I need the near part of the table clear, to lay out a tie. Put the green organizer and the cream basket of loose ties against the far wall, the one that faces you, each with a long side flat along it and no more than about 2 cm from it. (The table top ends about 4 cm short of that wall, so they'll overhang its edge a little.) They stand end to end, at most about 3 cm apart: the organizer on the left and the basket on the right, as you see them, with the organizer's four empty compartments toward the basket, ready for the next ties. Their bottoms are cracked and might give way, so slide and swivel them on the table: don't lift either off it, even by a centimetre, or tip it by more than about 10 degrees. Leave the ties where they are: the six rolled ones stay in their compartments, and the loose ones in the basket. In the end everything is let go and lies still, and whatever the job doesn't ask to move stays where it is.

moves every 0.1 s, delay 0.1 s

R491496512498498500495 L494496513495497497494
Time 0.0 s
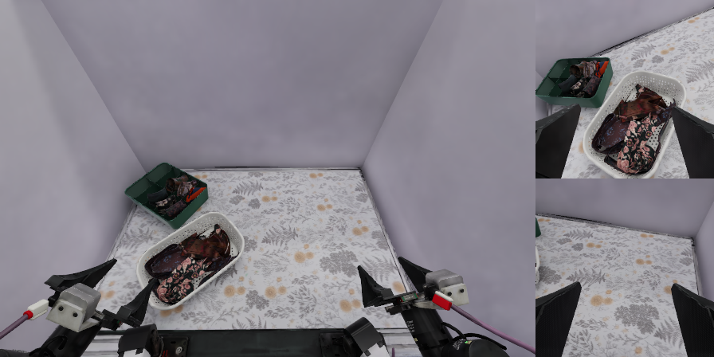C548 R565621298480497598598495520093 L432617292532502595592524468093

R482492523495497501495 L489492526491493493494
R479490528495496501500 L487490530489492492494
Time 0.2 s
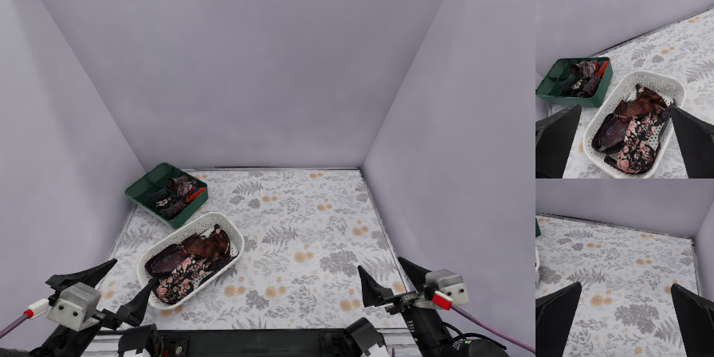C548 R565621299480498598598494520090 L431617293532503595592523468090

R473487535494495502494 L484488536488490490490
R472482534496494504494 L482487535489489489494
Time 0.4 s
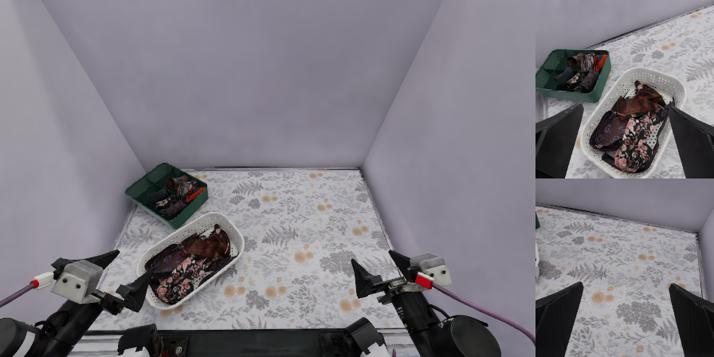C548 R562623304479505598597493522088 L430617299529510595594517469086

R474477529499494506500 L484485530492489490494
R472476530500494506494 L482486533492488490491
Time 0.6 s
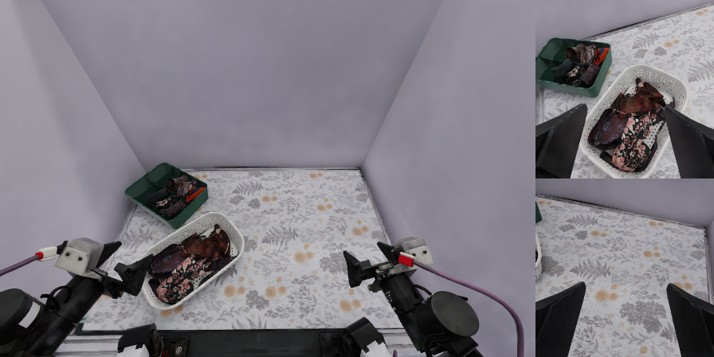C548 R557623311476512596597494524083 L426616306524517596596509475080

R471477531500494507494 L482489535492487490494
R473478530500494507500 L482488534493487491494
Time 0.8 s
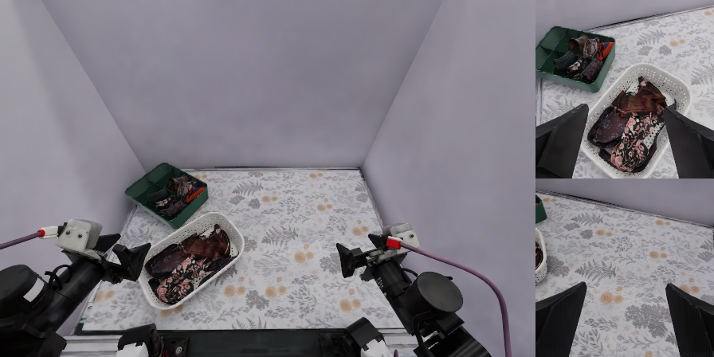C548 R552623315472515595596496529078 L423616312520523595598503479072

R473481533500496507494 L481489536493486491491
R471483533500494507495 L479489537494485491494
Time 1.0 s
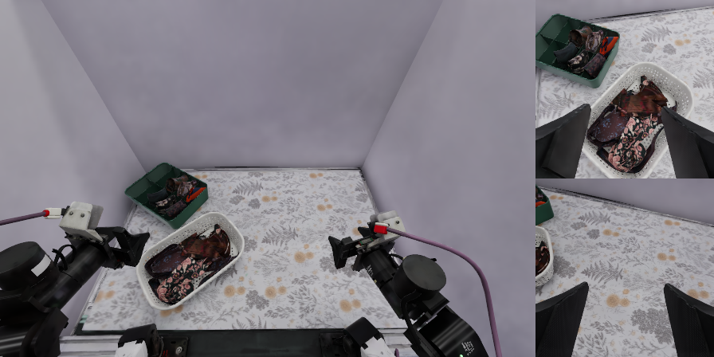C548 R549623319471517594595497530077 L421616316516527595599499484071

R469483531500494507500 L480489536495486492494
R466483531500493507495 L479491537495486492491
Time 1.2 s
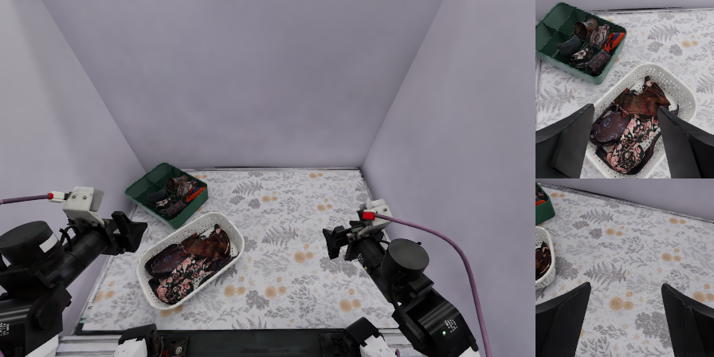C548 R545624326469522592595499532072 L418617324510534593599493492065

R465484530500492507495 L477492537496485493494
R464485529500492508500 L476493536497485493494
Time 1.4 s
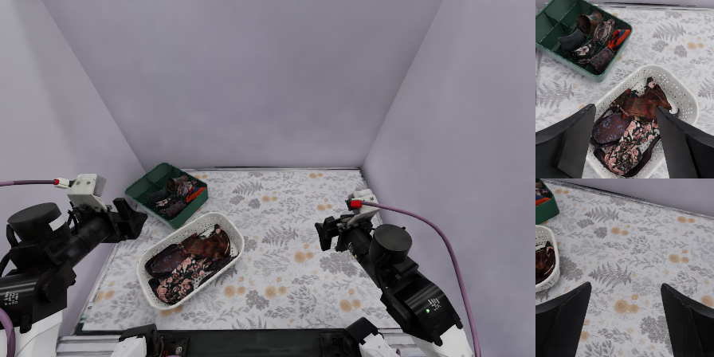C548 R541625329467524591594501534070 L416618329508539592599490496060

R463488528500492508494 L474495536497483493492
R462489526500492508494 L472496536498483494494
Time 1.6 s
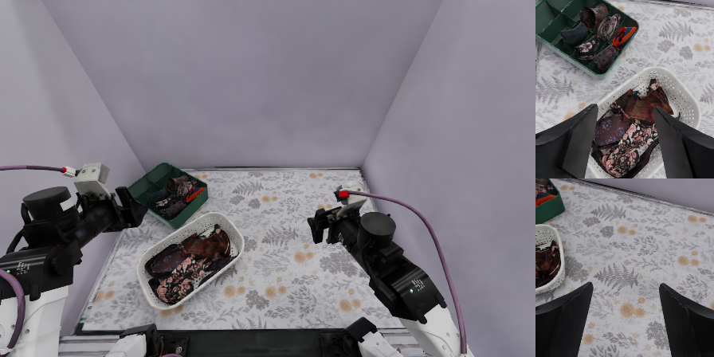C548 R535628335463529588593503538066 L412622337502547588599485505055

R460489526500491508500 L471493536499483494495
R470485518502494508500 L477490526502486496500
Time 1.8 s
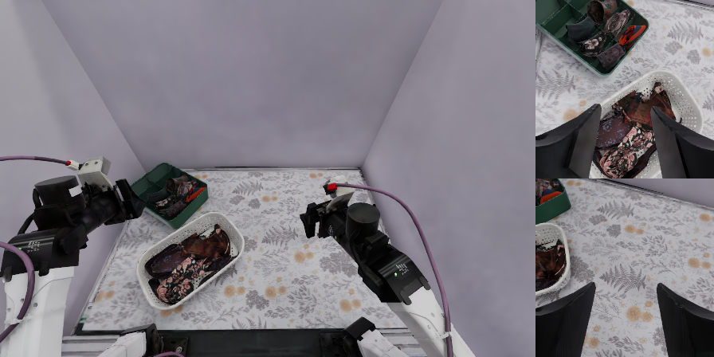C548 R531630338461531586592505540062 L409624341499550587598483511051

R470485517503494508495 L477492526502486497494
R469488517502494508495 L476494527502486497494
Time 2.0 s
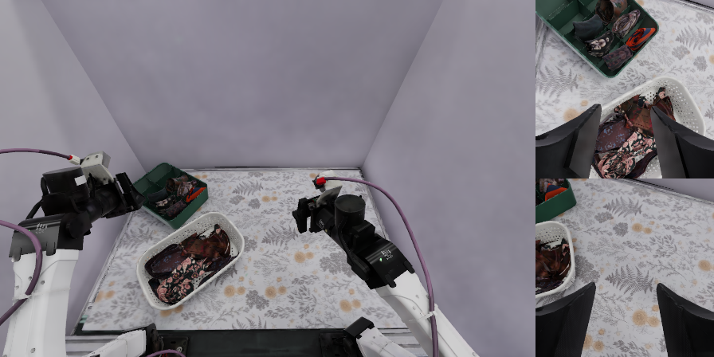C548 R526633343458535584590507543061 L405627346494554584596481519049

R464490520501493508500 L472495534501485497493
R470489518502494507500 L475495529501487497500
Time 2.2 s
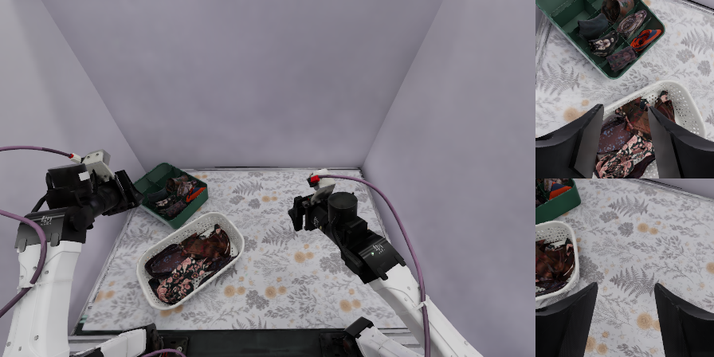C548 R523634344456535582589509544058 L404627349491556583595481523045

R468492517501494507495 L474499529501486497491
R467495516501494507495 L474500527501486497493
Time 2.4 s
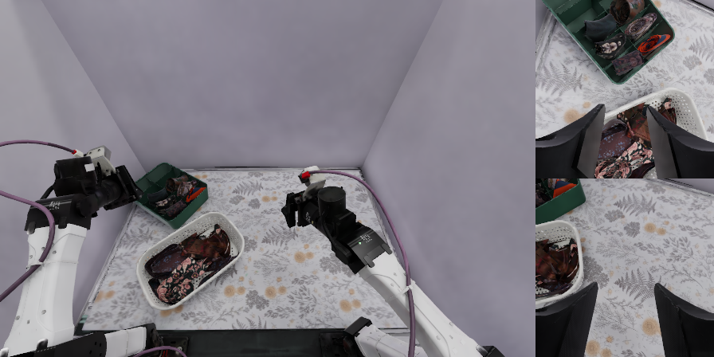C548 R519637347454538580588511546057 L400631354488560579593480530042

R463494518501493508500 L471500531501484498495
R470491516501495507500 L476497525503487499500
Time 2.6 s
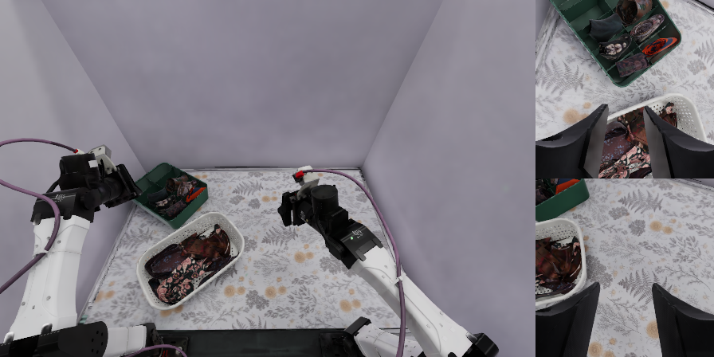C548 R515640349451540578587512548053 L397633357485562577591480535037

R470494515501495507500 L475502525502487499495
R468494514501495507500 L473502524502486499495
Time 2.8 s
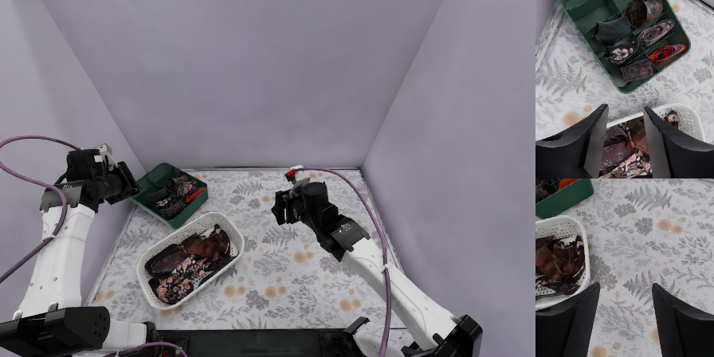C548 R511644352450543575586514549053 L394637361481565573589480541036

R463497516501494508500 L468505529502484499500
R468496514501495507500 L472503526502486499500
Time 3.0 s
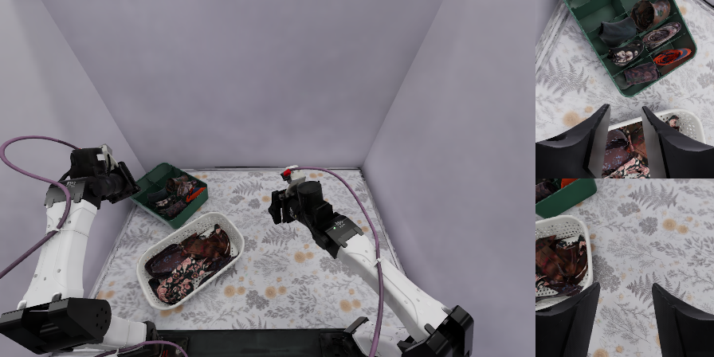C548 R507646353448544573585516551053 L392639364478567571587480545032

R469499514500495507500 L473507524502486499500
R467498513500495507500 L472506524502486500500
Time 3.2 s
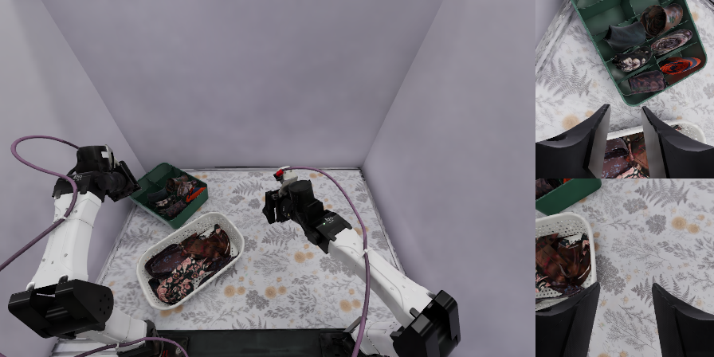C548 R503651355446546570584518552053 L388644368475570567584481551032

R462500515500494507500 L468508527502485500500
R468497512501495507500 L473503523503487500500
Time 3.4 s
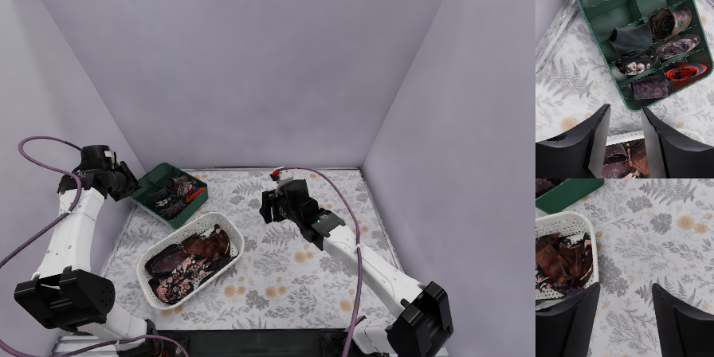C548 R499655357444548568582520553053 L385648372472572563580481557032

R469501510500495507500 L472508521502487500500
R469501510500495507500 L472509519502486501500
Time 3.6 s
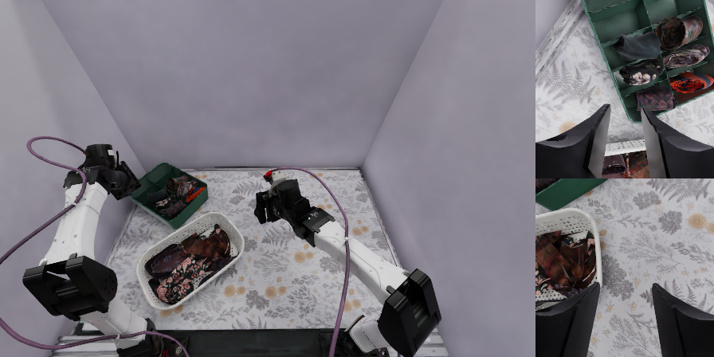C548 R495659358443550565581521554053 L382653374470575559577482561032

R464505511500494507500 L468511523502485501500
R469502510500495507500 L472508519502487501500
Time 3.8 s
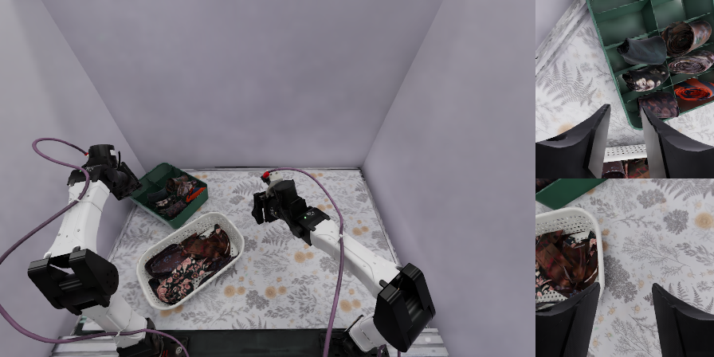C548 R492662360441551563580523555053 L379656377467576556574483565032

R469504508500495507500 L472512518501487501500
R469503508500495507500 L471513517501486502500
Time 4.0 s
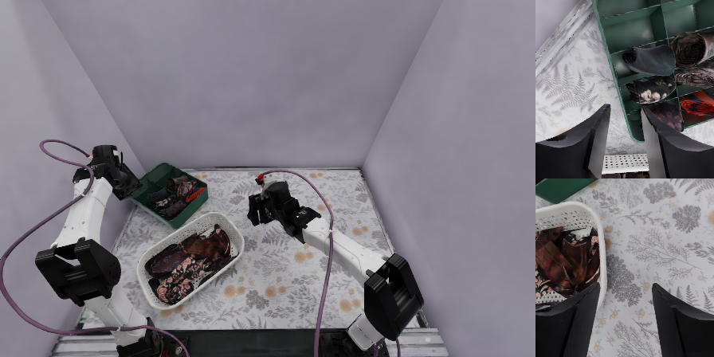C548 R489667360440554560579525556053 L376662379466578552571485569032

R465505509500495507500 L469514518502485502500
R469503508500495506500 L472511515502487502500
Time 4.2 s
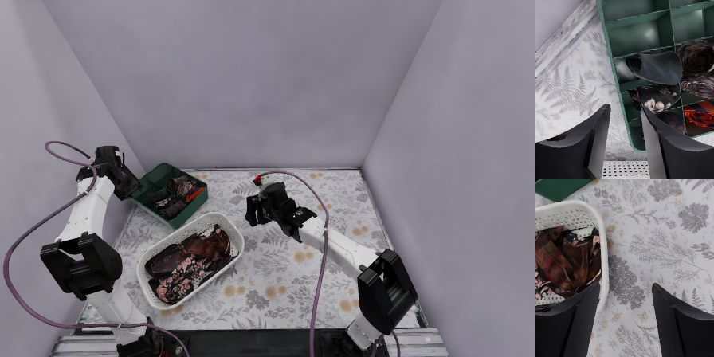C548 R485671361439554557578527557053 L373665382463579549567486573032

R472502506500496506500 L474511512502488502500
R475497506501497507500 L476504511503489503500
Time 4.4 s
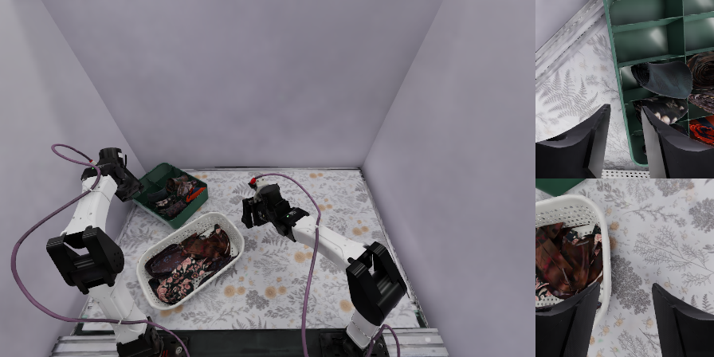C548 R483675361438556555577528557053 L371670382462580546564487576032

R476493506502497507500 L477501512504490504500
R477494506502497507500 L478500511504490504500
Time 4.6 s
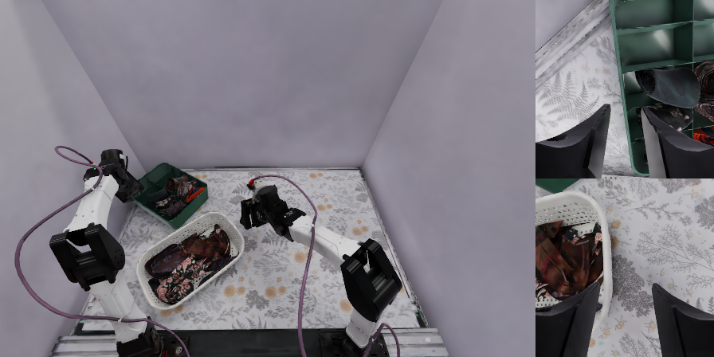C548 R481677361438557554576529558053 L369673383461581543562488578032

R479492505502497506500 L480499509504491503500
R481490505502497506500 L481497508504492503500
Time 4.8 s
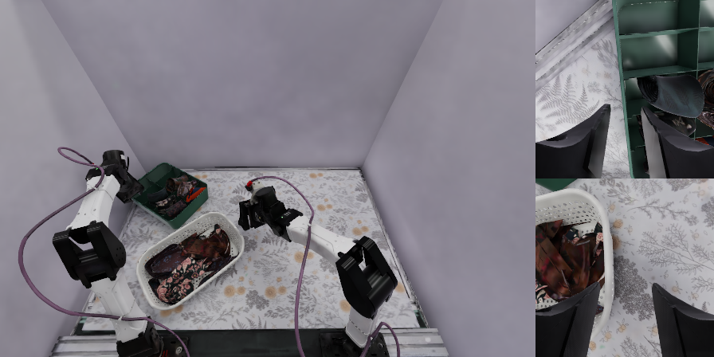C548 R480680361437557552576530558053 L368676384459581541559490580032

R481488505502498506500 L482494508504493503500
R482488505502498506500 L483493508504493503500
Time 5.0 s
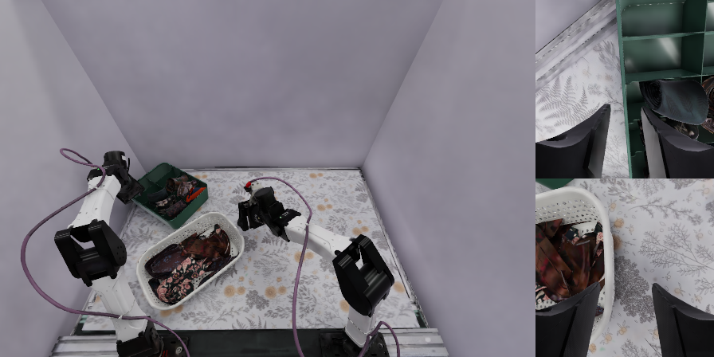C548 R479681361436558551575531558053 L367677385458582540558490581032

R483489504502498506500 L484494508504494503500
R483490504502498505500 L484496506503494503500
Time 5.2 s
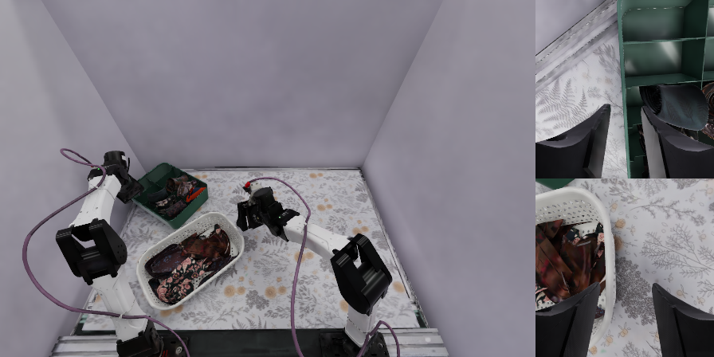C548 R478682361436558551575532558053 L366678386458581540557490582032

R484488504503498505500 L485495504503494503500
R485486504503498505500 L485492504504494503500
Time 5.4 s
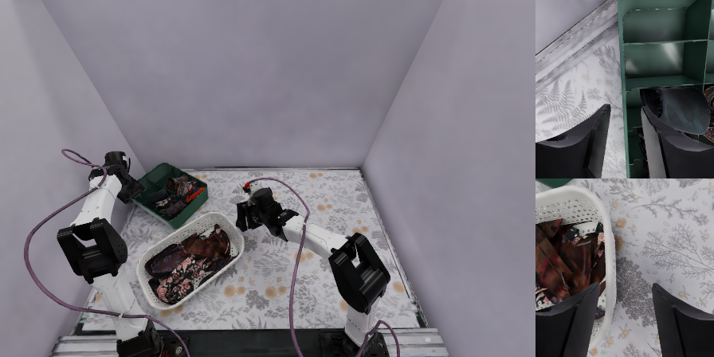C548 R477684361436558550575532558053 L365679386457582538556491582032

R487484504504498505500 L487489504504495503500
R488483504504498505500 L487488504504496503500
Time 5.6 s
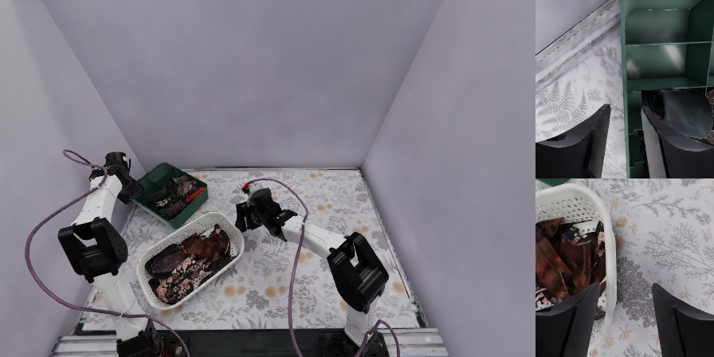C548 R477684361436558550574532558053 L365680386457582538556491583032

R488483504504499505500 L488488504504496503500
R488483504503499505500 L488489504504496503500
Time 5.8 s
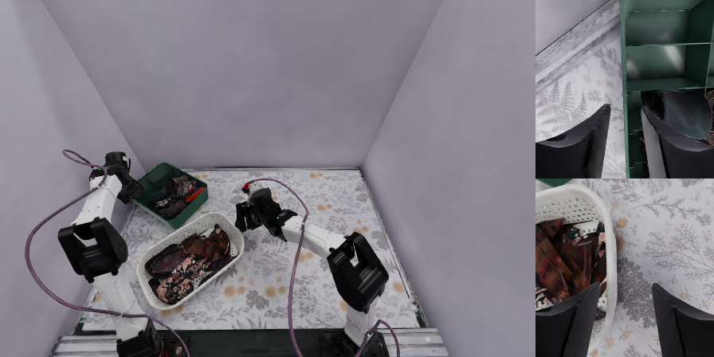C548 R476684361435558550574532559053 L365679386457582538555491583032

R490485504503499505500 L490490503503496503500
R493489503502499504500 L493493502503498502500
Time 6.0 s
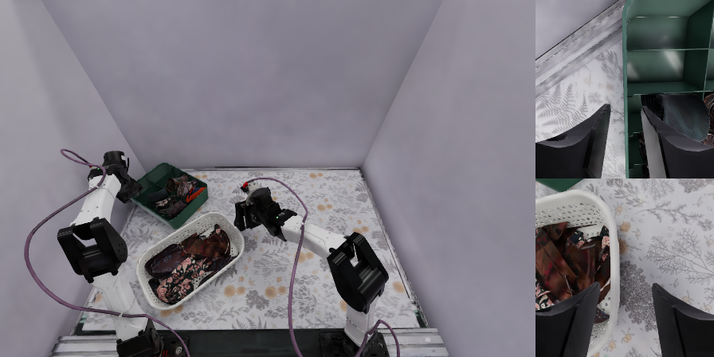C548 R475681362434556550573533560053 L363678386455581539554490584032

R497496501 L497496502
hold
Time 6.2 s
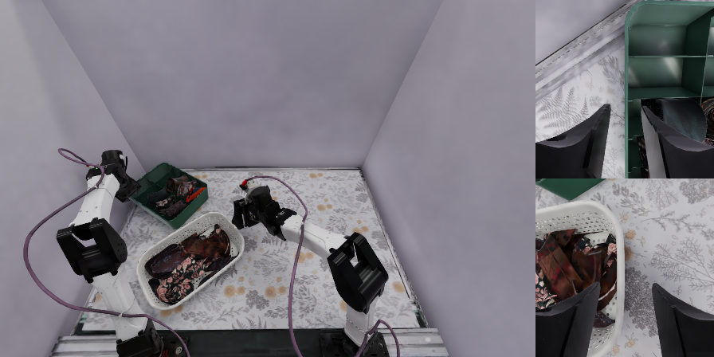C548 R474679362432553551572534561053 L362677387453579539553490584032

hold
L501501499
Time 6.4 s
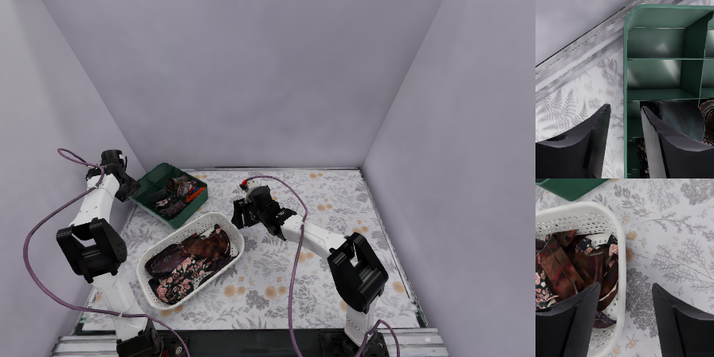C548 R473679362432553551572534561053 L362676387453579540553489584032

L501501498
R501502500 L502501498
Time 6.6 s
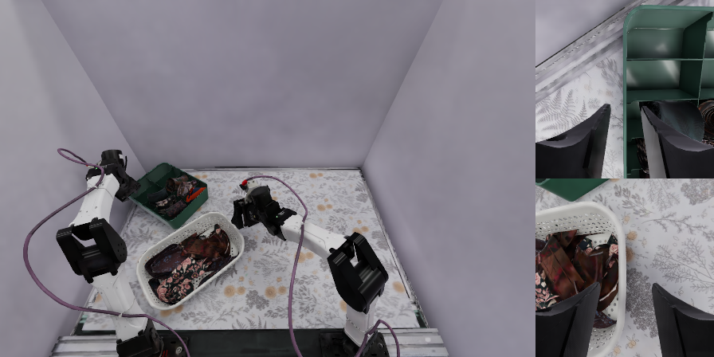C548 R473679362432553551572534561053 L362676387453579540553489584032

R501502500 L501501498
R501502500 L502502498
L502501498
L501500498
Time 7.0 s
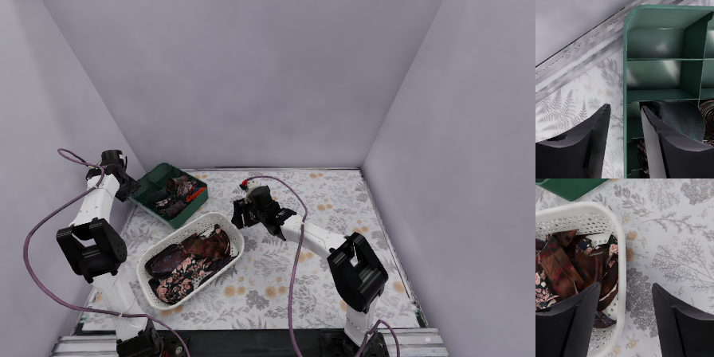C548 R473679362432553551572534561053 L362677387453579539553489584032

L501498499
L501497500
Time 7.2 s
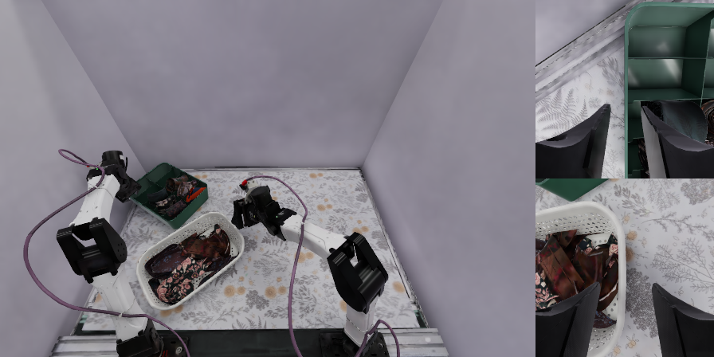C548 R473679362432553551572534561053 L362677387453579539553489584032

L501497500
R495512497 L497510505500499500500
R489522494 L492523511
R486534491 L489537515501499501500
R487543488 L486551517
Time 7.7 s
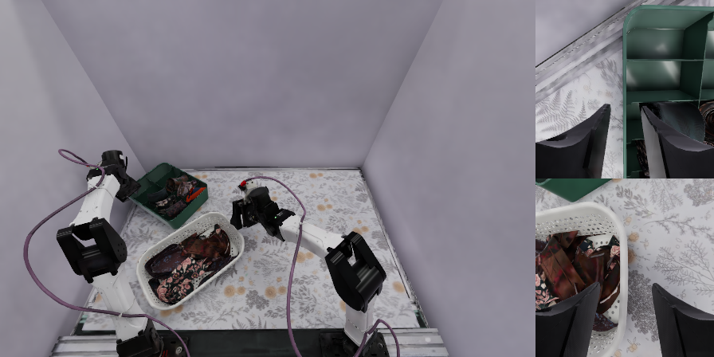C548 R470682361430552549570535562053 L361678389452578541553488584032

R492541491 L487556515
R495533495 L488548515
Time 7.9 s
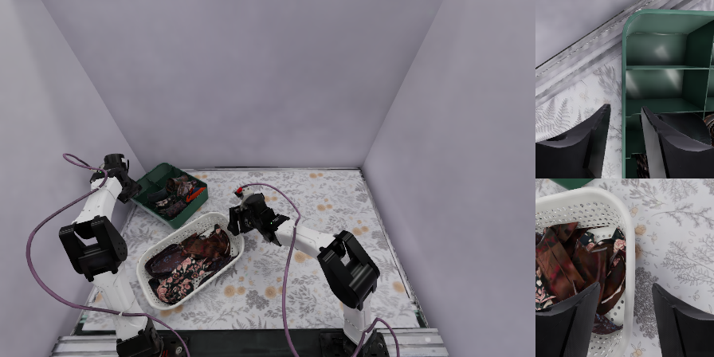C548 R469688359430554548570535562053 L359684390452578540552488585032

R497520500502503500500 L491534513
R499513500502503500500 L493524511
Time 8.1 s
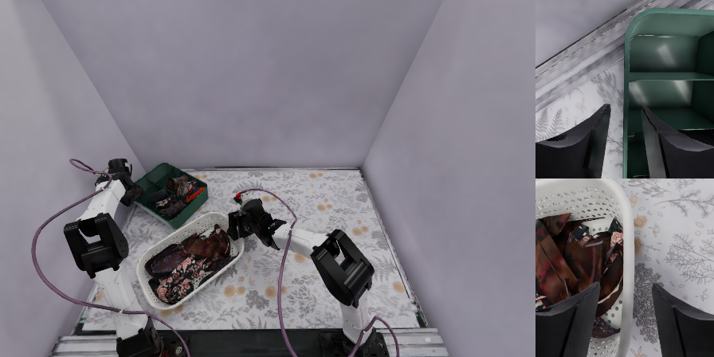C548 R467693358431554547570535562053 L358691391452579539551489585032

R500508501502503500494 L495517507500500500494
R503507500501503499494 L497516505499500500494
